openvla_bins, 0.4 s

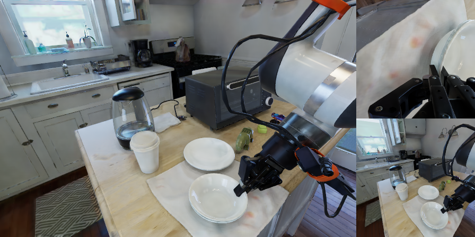R 155 180 425, -57 77 28, -80 -46 -37, 8. Camera 404, -6 -89 -46

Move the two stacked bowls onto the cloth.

128 129 129 128 128 128 1
